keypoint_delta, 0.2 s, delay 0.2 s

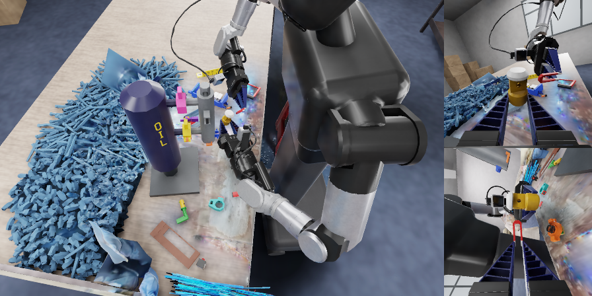R 84 725 642, 14 15 -98, -36 93 9, 17. L 17 736 583, -32 -12 94, 91 25 34, 34. Camera 887, 0 85 53, 100 0 0

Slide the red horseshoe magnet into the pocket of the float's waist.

R500500493483512501498482498 L500500500469492488531508512
